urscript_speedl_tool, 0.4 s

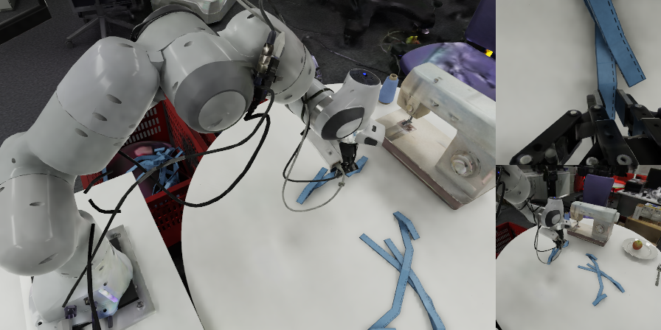R 263 801 636, 1 100 0, -40 0 92, 19. Camera 843, 0 77 64, 100 0 0

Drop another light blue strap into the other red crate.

speedl(in_tool([0.017, 0.042, -0.246, 0.00, 0.00, -0.01]), a=5)
rq_move(254)
